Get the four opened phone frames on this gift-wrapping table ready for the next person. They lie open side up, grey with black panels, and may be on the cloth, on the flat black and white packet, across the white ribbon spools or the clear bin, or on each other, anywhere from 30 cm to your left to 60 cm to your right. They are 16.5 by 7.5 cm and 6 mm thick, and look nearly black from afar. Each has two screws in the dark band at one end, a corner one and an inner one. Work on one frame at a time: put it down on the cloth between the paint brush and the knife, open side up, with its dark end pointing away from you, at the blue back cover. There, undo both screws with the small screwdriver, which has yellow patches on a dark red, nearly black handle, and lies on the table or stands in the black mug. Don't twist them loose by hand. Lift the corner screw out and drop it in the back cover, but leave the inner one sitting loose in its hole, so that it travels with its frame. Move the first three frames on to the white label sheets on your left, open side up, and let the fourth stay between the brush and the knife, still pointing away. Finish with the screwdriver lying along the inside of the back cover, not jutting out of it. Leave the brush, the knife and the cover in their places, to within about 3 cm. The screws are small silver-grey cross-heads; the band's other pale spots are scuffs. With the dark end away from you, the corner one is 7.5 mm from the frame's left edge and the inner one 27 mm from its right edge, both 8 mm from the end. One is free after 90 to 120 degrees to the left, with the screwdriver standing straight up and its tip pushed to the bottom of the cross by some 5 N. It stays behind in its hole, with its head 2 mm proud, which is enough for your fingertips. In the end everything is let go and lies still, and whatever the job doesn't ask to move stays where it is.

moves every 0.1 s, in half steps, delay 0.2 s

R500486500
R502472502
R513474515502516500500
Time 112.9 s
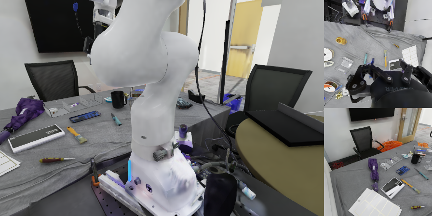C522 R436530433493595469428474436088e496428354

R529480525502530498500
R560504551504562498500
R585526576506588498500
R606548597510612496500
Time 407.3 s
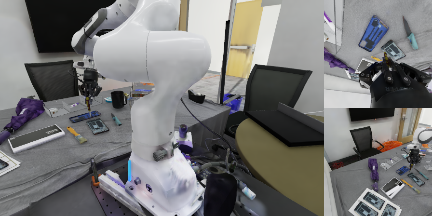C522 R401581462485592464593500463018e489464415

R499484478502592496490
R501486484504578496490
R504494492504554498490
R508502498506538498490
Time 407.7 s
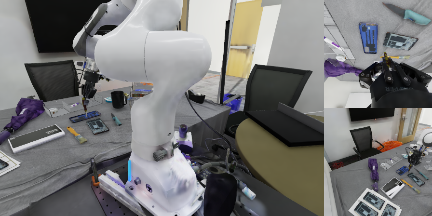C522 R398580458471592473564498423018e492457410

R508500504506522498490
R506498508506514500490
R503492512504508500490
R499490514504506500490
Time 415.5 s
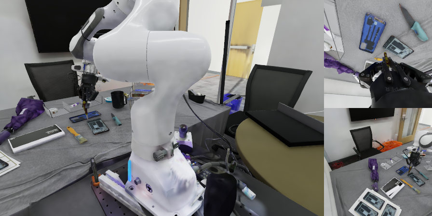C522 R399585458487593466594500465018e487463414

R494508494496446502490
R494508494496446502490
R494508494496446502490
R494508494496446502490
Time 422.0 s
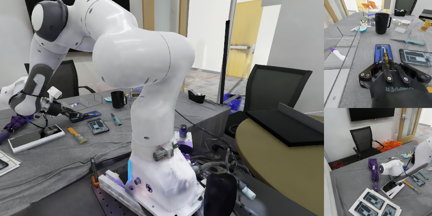C522 R385603470563553557568499426018e432494397

R490502508
R490502508
R490502506
R492500504
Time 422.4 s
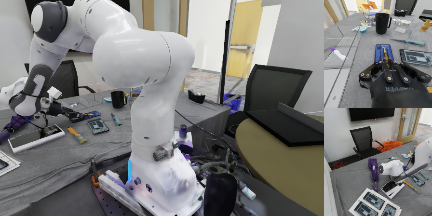C522 R385603471563552558568499427018e431495397

R496500502
hold
hold
hold
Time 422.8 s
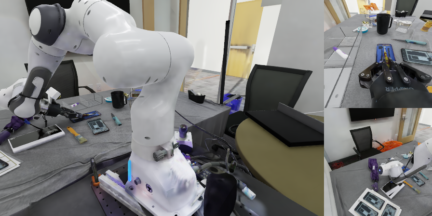C522 R384603471563551559568500427018e430497396

hold
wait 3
R502498500498502500514
R502498500498500500513
R502482500498500500513
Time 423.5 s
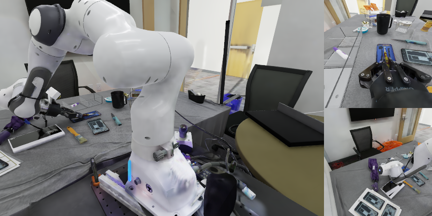C522 R384603471563551559568500427018e430497396

R500468500498500500506
R504444496496508504500
R506424494492514506500
R515434483483536519500
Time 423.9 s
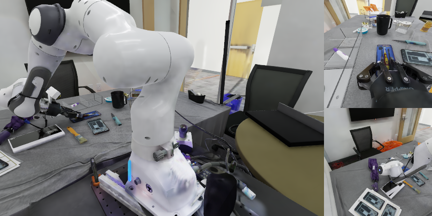C522 R384601472563550559568501426031e431495396

R521454473475554529500
R530478467470578545500
R534498464471594557500
R536510462479606567500
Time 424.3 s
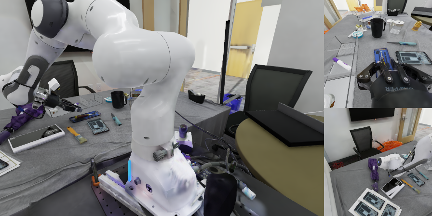C522 R386593470568561540550501413031e435491399

R534512462485612569500
R528510461497614574484e622396556
R528506455507614572484e636366536
R534500448519612567486
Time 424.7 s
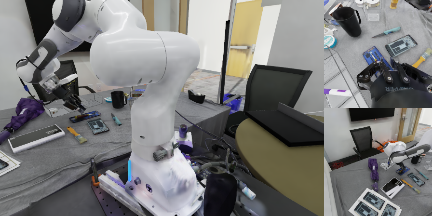C522 R391596467553585499497501400028e446486408

R543494438525610559500
R549490432528598549500
R556490422528588539500
R554500424525572527500
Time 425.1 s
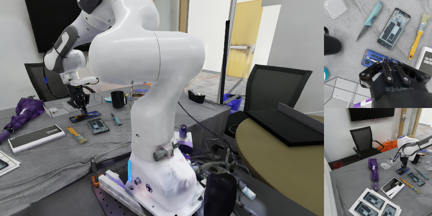C522 R392598468517598489445500417014e462473412

R545504436523560521500
R536506456515540513500
R527506473512526509500
R519498487508514504500
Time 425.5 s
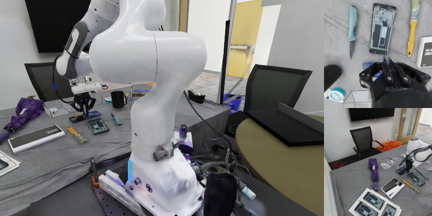C522 R396601460502600496422500438014e469462409

R510492494508508502500
R506486496506506502500
R506484496506504500500
R506484496506504500500
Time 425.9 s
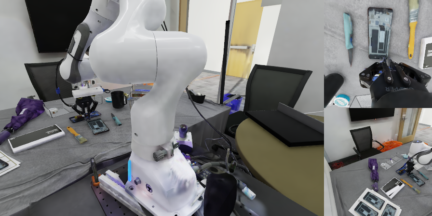C522 R398603458501600497419499441014e470461408

R506484496506504500500
R506486496
R506488496
R506494496
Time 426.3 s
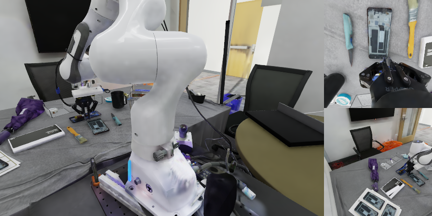C522 R398602458500600499418500442014e470460407

hold
hold
R498504502
R496504502
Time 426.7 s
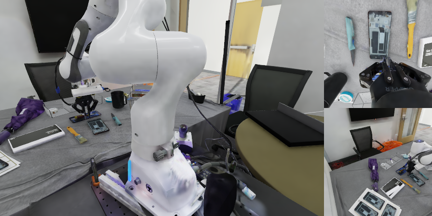C522 R399601458501600500418501443014e470458406

R496504502
R496504502
R496504502
R496504502
R496504502
R496504502
R496504502
R496504502
R496504502
R496504502
R496502504
R496500504
R496500502
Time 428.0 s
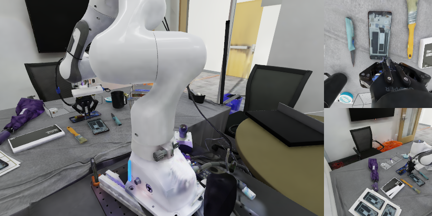C522 R399601458501600500418500443014e470458406

hold
hold
hold
hold
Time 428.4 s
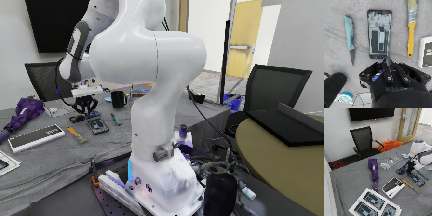C522 R398601458500600500418500443014e470459406

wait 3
R502510500
R500520498
R500522500
R500524502
R498518504
R498512506
R500508508
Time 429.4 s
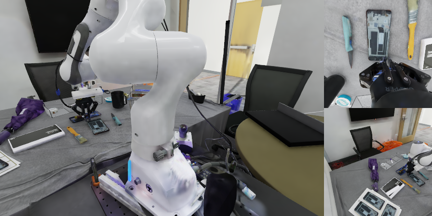C522 R398604457500600499418499443014e469460407

R500506508
R500506508
R500506506
R500506502
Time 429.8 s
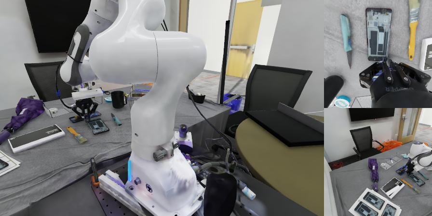C522 R398605457500600499418500442014e469461408

R500504502
hold
hold
hold
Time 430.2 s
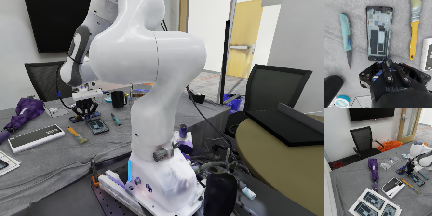C522 R398605458500600500418500442014e468461408

hold
hold
R500500500500500500486
R500500500500500500486
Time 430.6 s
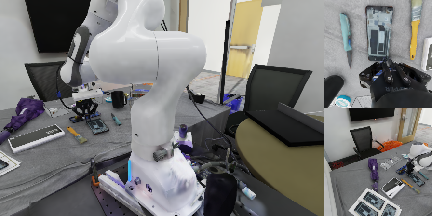C522 R398605458500600500418500443014e468461408

R500500500500500500488
hold
hold
hold
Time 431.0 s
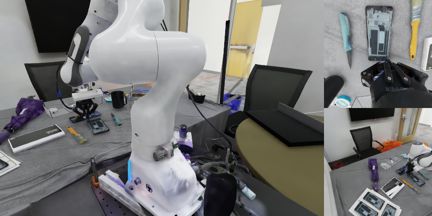C522 R398605458500600500418500443003e468461408

R502498498
R502496496
R502492496
R502486496
R502482496
R502478496
R502478496
R504478496
R504478494
R504478494
R504478492
R504478492
R506480492
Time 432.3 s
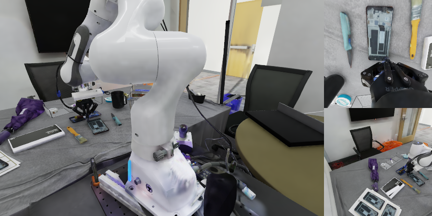C522 R398605458500600501418500443003e468461408

R508484490
R511486488
R511488488
R513492489
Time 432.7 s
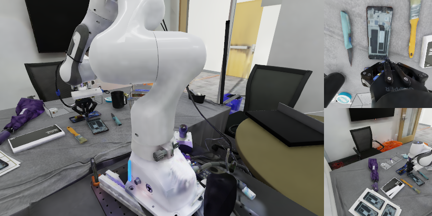C522 R397603459500600501418500443003e469460407

R510494490
R508496494
R504500496
hold
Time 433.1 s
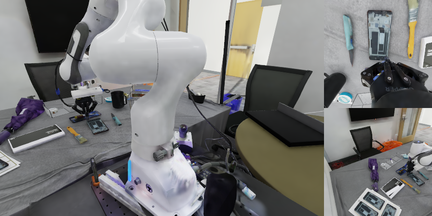C522 R399602458501600500418501443003e469459406

hold
hold
R496500502
hold
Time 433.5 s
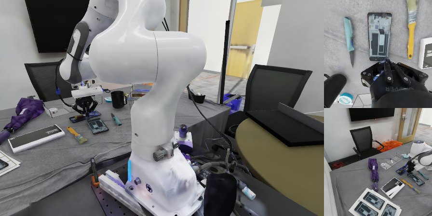C522 R399602457501600500418500443003e469458406

hold
hold
hold
hold
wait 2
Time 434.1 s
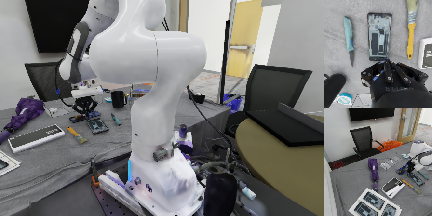C522 R399602457500600500418500443003e469458406

hold
R498502504
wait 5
R500496506
R499490514
R500492542
R503494570
R504498592
R503506604
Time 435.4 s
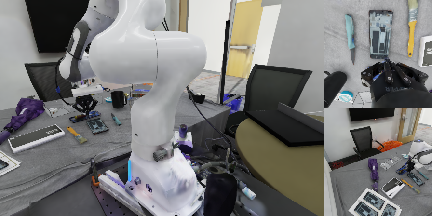C522 R399600461500600501418501443003e470459407

R500518592
R496526578
R492534550
R491536528
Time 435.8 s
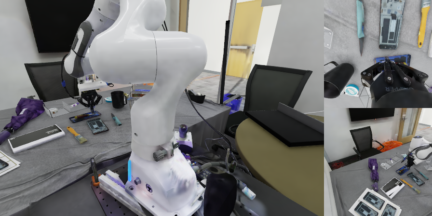C522 R400598475500600501418501443003e471463410

R491534512
R496530506
R498524506
R498520506
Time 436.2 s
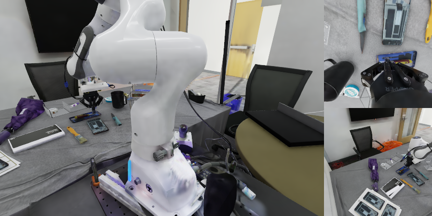C522 R399602478500600500418500443003e470467413

R498516506
R498514506
R498514506
R500512506
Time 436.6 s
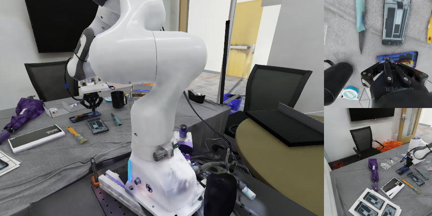C522 R399603478500600499418499443003e470469414

R500512504
R500512504
R498510504
R498508504
R498504504
R500502504
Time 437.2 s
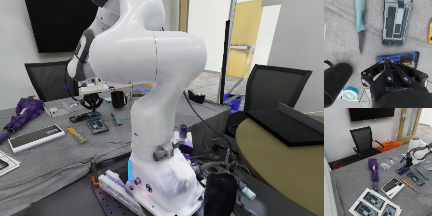C522 R399605478500600499418500443003e470469414

hold
hold
hold
hold
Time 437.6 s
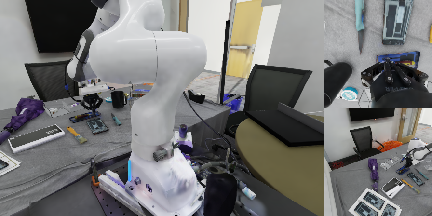C522 R399605479501600500418500443003e469470414

hold
hold
R500498500500500502514
R500498500500500502512
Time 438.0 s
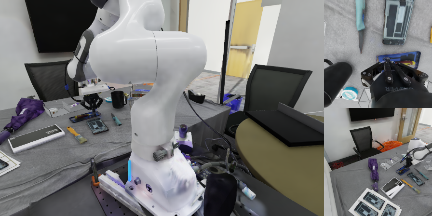C522 R399605479501600500418500442003e469470414

R500486500500500502511
R500474500
R498440500
R498406500
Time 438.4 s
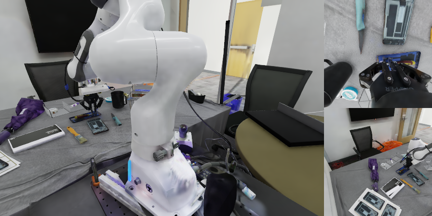C522 R399605479500600500418500442015e469469414

R498378500
R502364498
R504374494494500498500
R504390490494498498500
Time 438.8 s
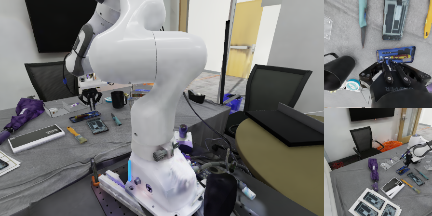C522 R397593482499600503418501443015e471465412

R505422486492498498540
R505446482492498500540
R507470482490498500540
R507482482490498502540
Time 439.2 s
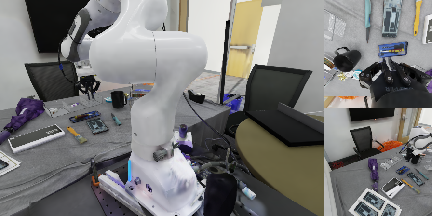C522 R396580484500600504418502443026e472459408

R509488482492498502540
R507488482492498502540
R505488482492498502534
R505488480492498502525
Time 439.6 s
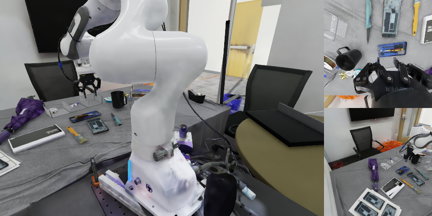C522 R396579484500600503418502443063e472459407

R505488484494498500516
R507490488496500500506
R506492492
R504496494
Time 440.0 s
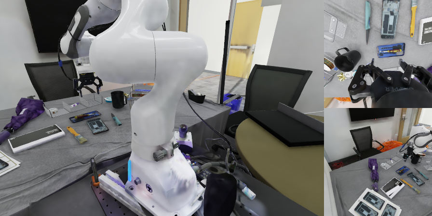C522 R396578482500600500418500443088e473458407

R504500496
R502502496
R502502496
hold
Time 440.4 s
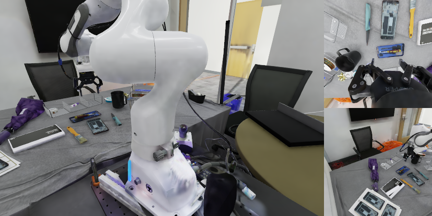C522 R397577481500600499418499443088e473458407

hold
hold
hold
hold
